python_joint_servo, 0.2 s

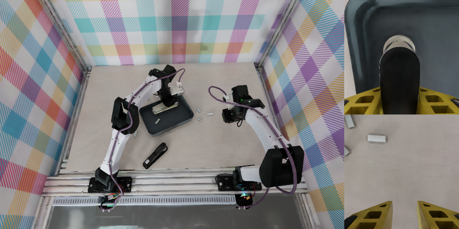R joints 6 76 58 -51 0 -7, 295 -277 124, 36 3 -93, 22 -97 5, 23. L joints -31 139 129 -70 7 34, 428 22 65, 8 -19 -98, -91 -41 1, 26. Camera -164 2 951, 50 0 -87, -1 -100 -1
right.servo_j([0.099, 1.323, 1.008, -0.882, 0.001, -0.127])
right.gripper.move(0.023)
left.servo_j([-0.544, 2.420, 2.249, -1.225, 0.122, 0.597])
left.gripper.move(0.026)

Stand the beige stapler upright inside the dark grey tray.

left.servo_j([-0.550, 2.428, 2.208, -1.182, 0.120, 0.592])
left.gripper.move(0.014)
